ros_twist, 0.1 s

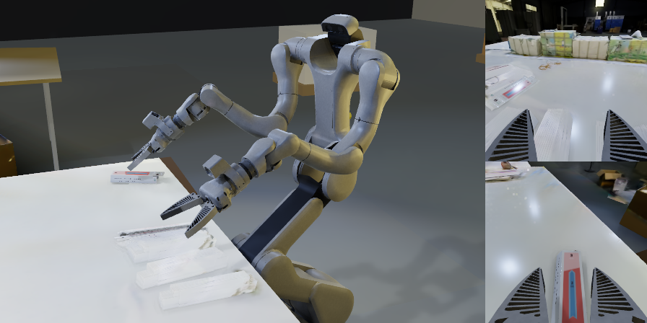R 332 -455 78, 58 -46 -67, -59 -81 5, 82. L 525 232 147, 91 1 -41, 1 -100 -1, 119. Base. Camera 1160 1428 816, -55 -77 -34, -81 58 0

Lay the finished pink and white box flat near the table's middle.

right_twist: {linear: {x: -0.013, y: -0.011, z: -0.014}, angular: {x: 0.00, y: 0.03, z: -0.04}}
right_gripper: {position: 0.084}
left_twist: {linear: {x: 0.000, y: 0.000, z: 0.000}, angular: {x: 0.00, y: 0.00, z: 0.00}}
left_gripper: {position: 0.119}
cmd_vel: {linear: {x: 0.000, y: 0.000}, angular: {z: 0.00}}
